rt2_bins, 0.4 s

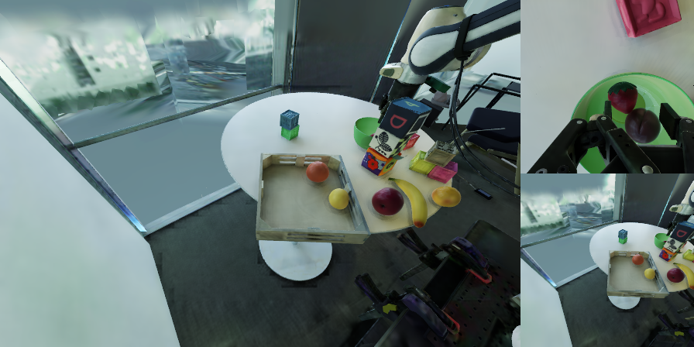R 590 -322 91, -1 0 -100, -87 49 0, 55. Camera 315 438 493, 58 -39 -72, -55 -83 0

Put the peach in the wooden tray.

0 127 129 146 128 128 128 97
